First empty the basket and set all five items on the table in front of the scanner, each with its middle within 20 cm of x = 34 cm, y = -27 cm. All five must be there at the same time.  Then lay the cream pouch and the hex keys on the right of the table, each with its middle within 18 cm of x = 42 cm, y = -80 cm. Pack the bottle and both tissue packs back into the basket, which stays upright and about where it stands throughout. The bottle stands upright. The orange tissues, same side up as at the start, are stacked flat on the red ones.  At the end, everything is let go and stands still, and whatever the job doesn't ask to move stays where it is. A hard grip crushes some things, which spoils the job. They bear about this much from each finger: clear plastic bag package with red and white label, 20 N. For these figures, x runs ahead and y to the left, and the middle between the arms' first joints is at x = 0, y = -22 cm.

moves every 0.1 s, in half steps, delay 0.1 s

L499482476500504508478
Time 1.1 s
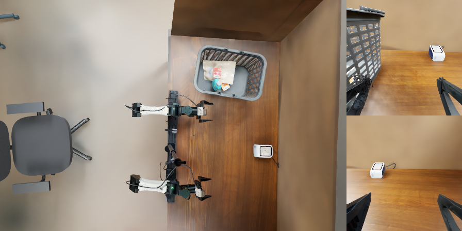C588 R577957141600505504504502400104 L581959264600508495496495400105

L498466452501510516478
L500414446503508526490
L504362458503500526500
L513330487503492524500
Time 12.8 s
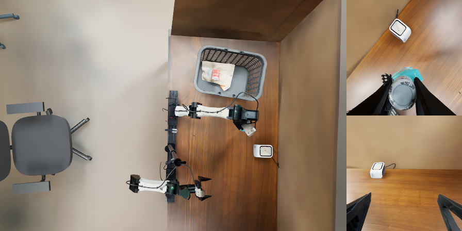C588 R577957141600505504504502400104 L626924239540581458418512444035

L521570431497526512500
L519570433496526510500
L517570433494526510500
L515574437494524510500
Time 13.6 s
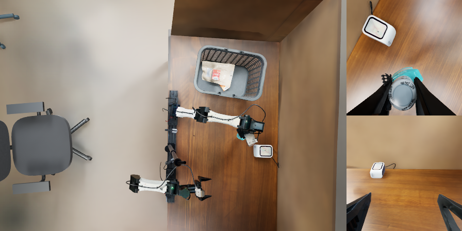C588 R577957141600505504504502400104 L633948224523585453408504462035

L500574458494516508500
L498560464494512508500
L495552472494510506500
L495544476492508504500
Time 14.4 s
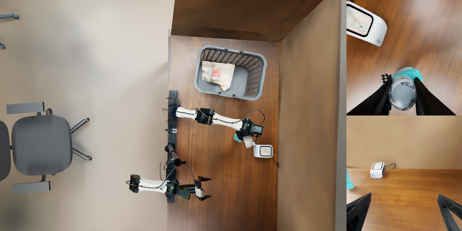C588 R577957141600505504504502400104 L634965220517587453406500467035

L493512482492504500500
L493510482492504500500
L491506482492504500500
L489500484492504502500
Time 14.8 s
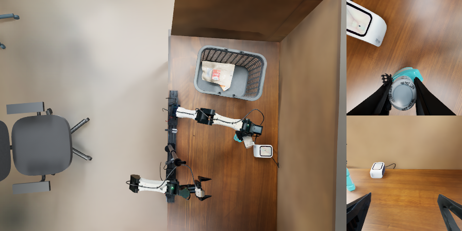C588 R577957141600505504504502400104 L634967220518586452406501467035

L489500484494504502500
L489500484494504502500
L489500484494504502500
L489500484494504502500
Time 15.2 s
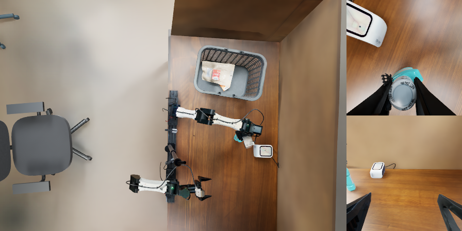C588 R577957141600505504504502400104 L634967220518586452406501467035

L489500486494504502500
L491500486494504502500
L491500488496504504500
L494500490
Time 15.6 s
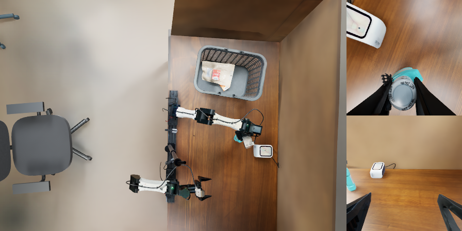C588 R577957141600505504504502400104 L634967219517585450405500468035

L496500494
L504500502
L508502508
L508500510
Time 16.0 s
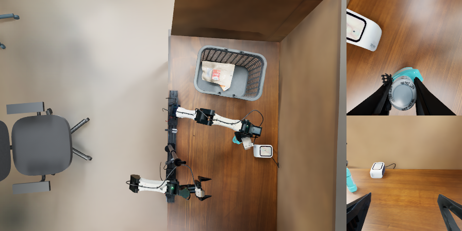C588 R577957141600505504504502400104 L632967217515585449405498470035

L508500508
L508500508
L508500506
L506500504
L506500504
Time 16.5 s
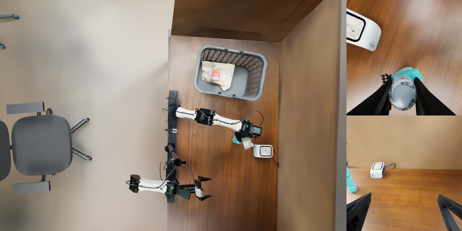C588 R577957141600505504504502400104 L632967217514585449405498470035

L504500504
L504500504
L504500504
L504500504
L502500504
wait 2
L502500502502498498524
L502500502502498498524
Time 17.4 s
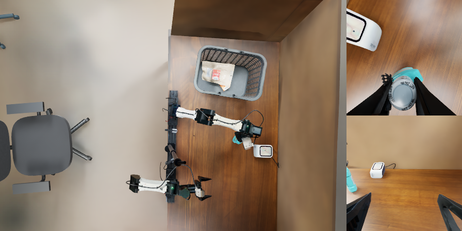C588 R577957141600505504504502400104 L632967217515585449405498470045

L500500502500498498512
hold
L494500502
L492502502
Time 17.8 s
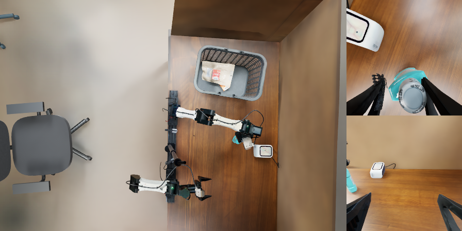C588 R577957141600505504504502400104 L633967217516585449405500470057

L492472502
L494438500
L499390512498492498525
L509358520498484494525
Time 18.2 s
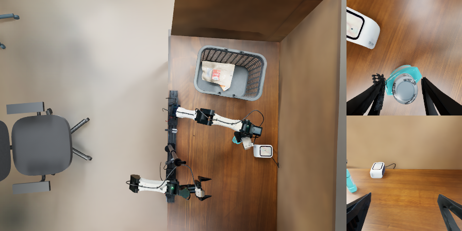C588 R577957141600505504504502400104 L631960218514586450405497469071

L504374546498470498511
L507400566496456500500
L498438582498448508500
L490434587498444506500
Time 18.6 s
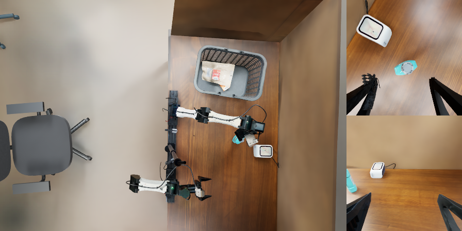C588 R577957141600505504504502400104 L631944227521586453412496453082

L482426585498446502500
L474432583496446504500
L479460557498460506500
L479478557498460510500
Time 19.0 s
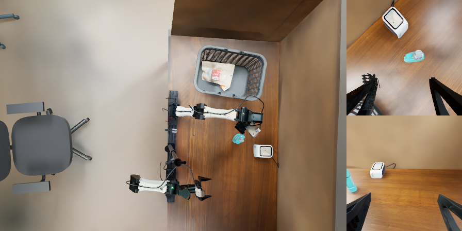C588 R577957141600505504504502400104 L630933241535584459428496431082

L477482563499456512500
L478484553498464508500
L477474561498460504500
L473470565496456504500
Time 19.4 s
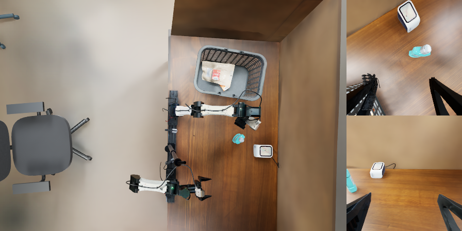C588 R577957141600505504504502400104 L627932249537586465442492419082

L482476553498464502500
L483478559498460502500
L481480565498458504500
L476480581496448504500
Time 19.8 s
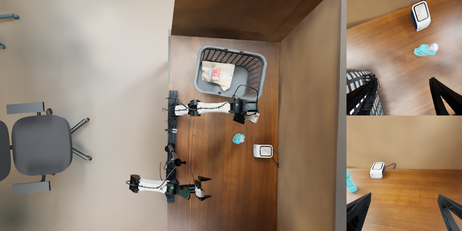C588 R577957141600505504504502400104 L624928259542586472460490409082

L472478587498444502500
L470480585498444502500
L472482583496444502500
L472492585496444504500
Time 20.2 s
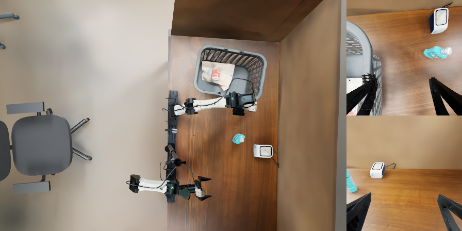C588 R577957141600505504504502400104 L620926273547587483487488402082

L474498585496444504500
L472502585496442504500
L472502583496442504500
L470504583496442504500
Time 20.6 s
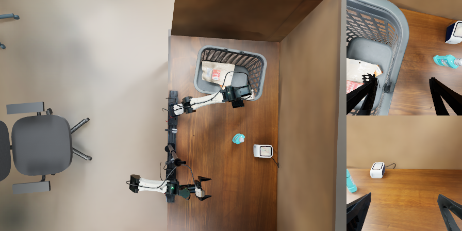C588 R577957141600505504504502400104 L616927286548588495516486402082

L470506581496444502500
L468510582496444502500
L466514580496442504500
L465518576498442504500
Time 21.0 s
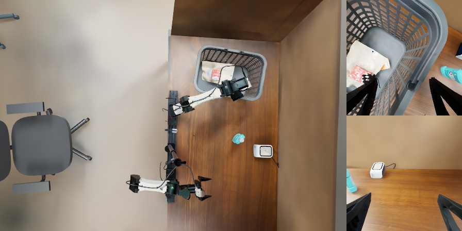C588 R577957141600505504504502400104 L612929299546589506543484411082

L465524574498442504500
L463530572498442506500
L461534572498442506500
L461538568498442506500
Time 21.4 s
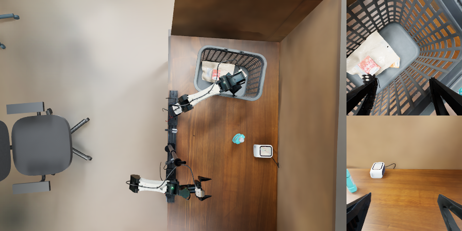C588 R577957141600505504504502400104 L608934309541590515564484425082

L459542566498442506500
L459544566500442506500
L459546564500442506500
L457550562500442506500
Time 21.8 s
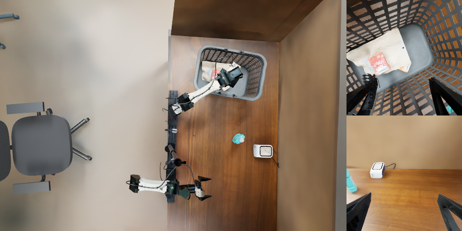C588 R577957141600505504504502400104 L603943321531592524585485449082

L459554560500442506500
L460562554500446506500
L464564548500452508500
L471552533498464508500
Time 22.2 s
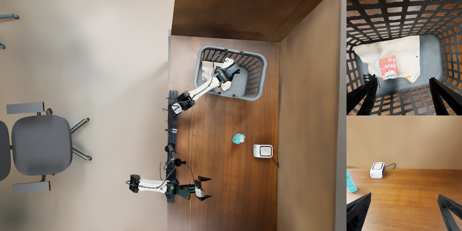C588 R577957141600505504504502400104 L598952329522593531595486473082

L481550525500476506500
L487554519500484506500
L484556511498488508500
L486548509498490508500
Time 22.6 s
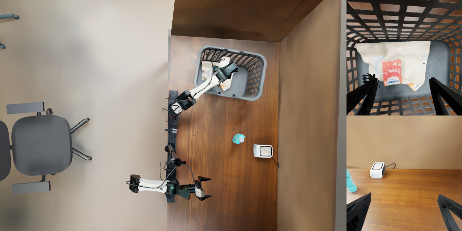C588 R577957141600505504504502400104 L596958332520593532597486482082

L488540509500490508500
L490536508500492508500
L490536510500492508500
L490536510500492508500
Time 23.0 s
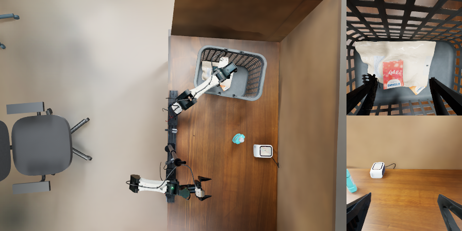C588 R577957141600505504504502400104 L596961332519593533598486484082

L488538509500492508500
L488538509498494508500
L488532507498494508500
L490524506500496508500
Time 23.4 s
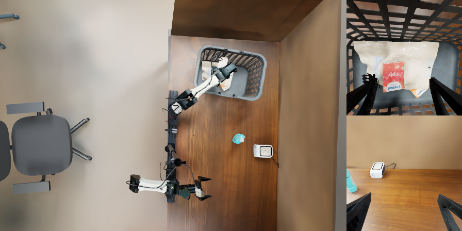C588 R577957141600505504504502400104 L595964333518593533598486486082

L492522504500496508500
L494520504500496508500
L494520504500496508500
L494520504500498508500
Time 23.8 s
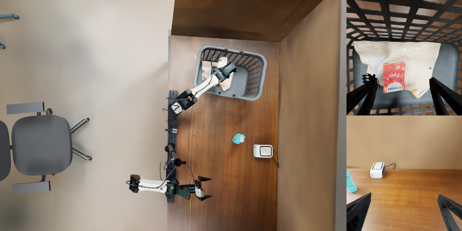C588 R577957141600505504504502400104 L595964333517593533598487487082

L496516502500498506500
L496510502
L498504500
hold
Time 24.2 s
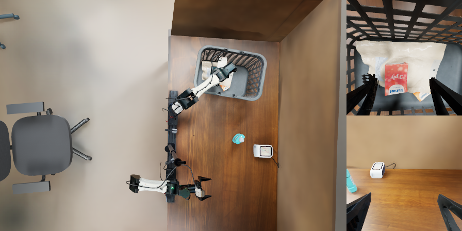C588 R577957141600505504504502400104 L594966334514593534599489488082

hold
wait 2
L494508492497502516500
L487516487495502532500
L485526487496502544500
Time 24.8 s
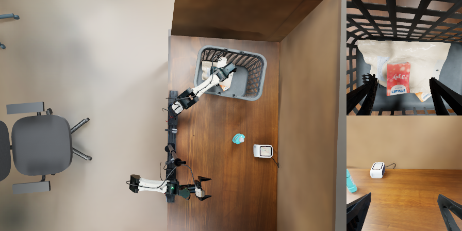C588 R577957141600505504504502400104 L590970332504595529599499489082

L496520490500504542500
L502522500505502526500
L506524508509502512500
L506520506506500504500
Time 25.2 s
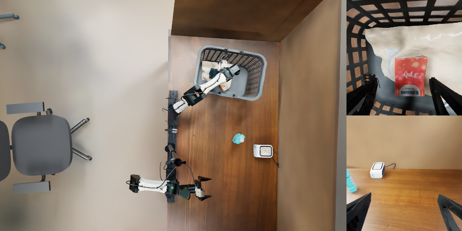C588 R577957141600505504504502400104 L589976330487595527598517487082

L504522500
L500528494500502506500
L500524492500502506500
L502520492
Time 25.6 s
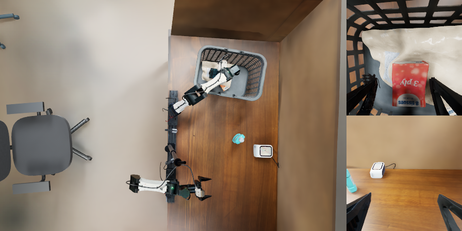C588 R577957141600505504504502400104 L589980331485595529597519487082

L504516494
L504516494
L502516494
L502516494
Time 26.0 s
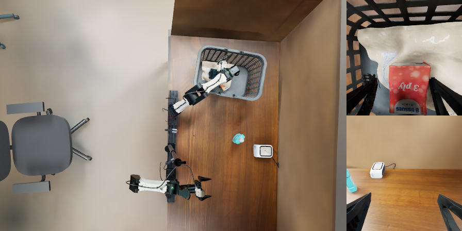C588 R577957141600505504504502400104 L589983331485594529597520487082

L502510494500502502494
L504504494500502502494
L504502494500502502488
L504502494500502502488
